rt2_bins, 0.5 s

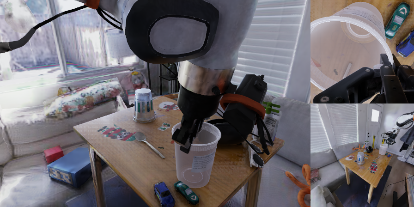R 450 -219 128, 11 26 -96, -96 -21 -17, 5. Camera 133 -449 392, 65 66 -38, 71 -71 -3

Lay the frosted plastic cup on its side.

0 127 166 155 97 121 128 255
